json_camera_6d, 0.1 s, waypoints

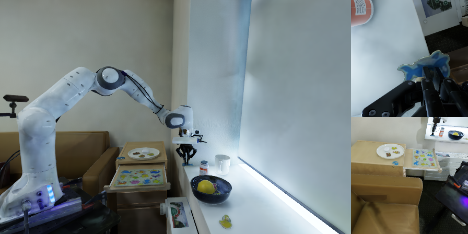R 69 276 1065, 2 99 15, -97 -1 25, 11. Camera 506, 0 -99 -13
{"arm": {"position": [0.069, 0.276, 1.065], "rotation": [-0.254, 0.147, -0.956, -0.967, -0.013, 0.255], "gripper": 0.011}}

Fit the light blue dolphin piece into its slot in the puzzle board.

{"arm": {"position": [-0.027, 0.251, 1.038], "rotation": [-0.253, 0.134, -0.958, -0.967, -0.018, 0.253], "gripper": 0.000}}
